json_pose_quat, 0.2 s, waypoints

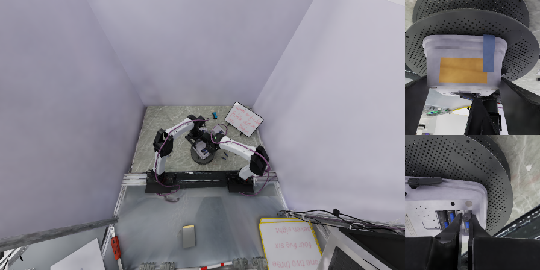R 193 -65 123, 29 -6 -95, -77 -60 -20, 9. L 250 14 118, -14 -11 -98, 64 -77 -1, 85. Camera -160 12 972, 50 -3 -87, 1 -100 3
{"right": {"position": [0.193, -0.065, 0.123], "rotation": [0.038, -0.883, 0.444, -0.147], "gripper": 0.009}, "left": {"position": [0.250, 0.014, 0.118], "rotation": [0.026, 0.937, 0.339, -0.086], "gripper": 0.085}}

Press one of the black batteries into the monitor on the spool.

{"right": {"position": [0.179, -0.043, 0.121], "rotation": [0.080, -0.900, 0.429, -0.022], "gripper": 0.000}, "left": {"position": [0.263, 0.015, 0.092], "rotation": [0.009, 0.933, 0.353, -0.071], "gripper": 0.044}}
